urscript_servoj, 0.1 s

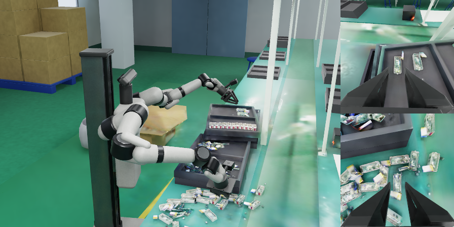R joints -34 81 -32 -118 29 31 -57, 489 -267 51, 17 44 -88, 93 -36 0, 34. L joints -19 61 27 -80 24 47 -55, 568 601 172, 81 -11 -58, -13 -99 0, 34. Torso joints 360. Base. Camera 433 -1568 875, -12 93 -34, 99 13 0
servoj([-0.5970, 1.4214, -0.5557, -2.0579, 0.5123, 0.5405, -0.9883]) # right
rq_move(158) # right
servoj([-0.3256, 1.0605, 0.4710, -1.3923, 0.4264, 0.8253, -0.9548]) # left
rq_move(158) # left
set_torso([0.360])
set_base([0.000, 0.000, 0.0000])

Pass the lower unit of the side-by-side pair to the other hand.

servoj([-0.5814, 1.4108, -0.5594, -2.0491, 0.4971, 0.5406, -0.9747]) # right
rq_move(159) # right
servoj([-0.3053, 1.0810, 0.4910, -1.4303, 0.4438, 0.8365, -0.9882]) # left
rq_move(138) # left
set_base([0.000, 0.000, -0.0003])
